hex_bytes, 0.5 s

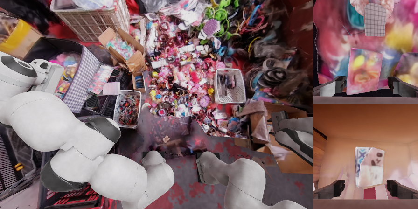R 816 797 -25, 10 99 -7, -9 -6 -99, 78. L -573 538 216, 14 99 -3, 25 -1 97, 76. Camera 859, -4 98 19, 100 4 0

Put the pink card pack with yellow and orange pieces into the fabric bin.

7CB84F2C97EF7F28050196ED7A85A5800800800000
